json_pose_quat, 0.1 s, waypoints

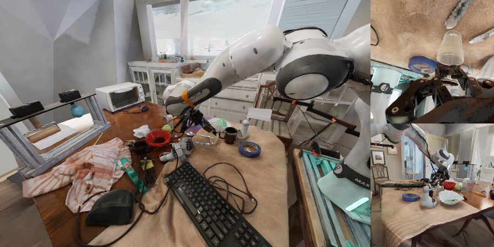R 536 -43 99, -70 -31 -65, 52 -84 -15, 37. Camera 360 544 498, 46 -73 -51, -85 -52 -2
{"arm": {"position": [0.536, -0.043, 0.099], "rotation": [0.048, 0.864, 0.275, -0.418], "gripper": 0.037}}

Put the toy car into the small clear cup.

{"arm": {"position": [0.538, -0.043, 0.088], "rotation": [0.053, 0.868, 0.274, -0.412], "gripper": 0.000}}
